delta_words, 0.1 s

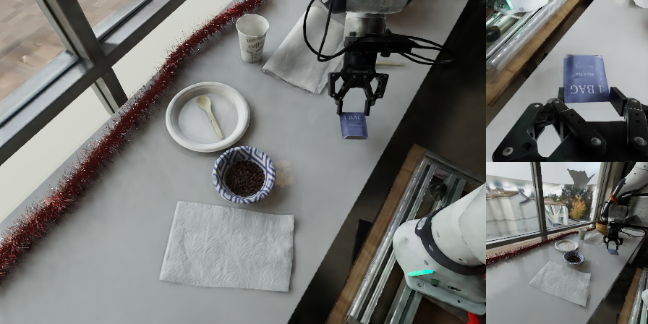R 276 677 476, -2 71 -70, -100 1 3, 64. Camera 735, 0 90 44, 100 0 0

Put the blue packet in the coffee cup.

R left 18 up 25 away 18 tipaway 7 ccw 8 close 1
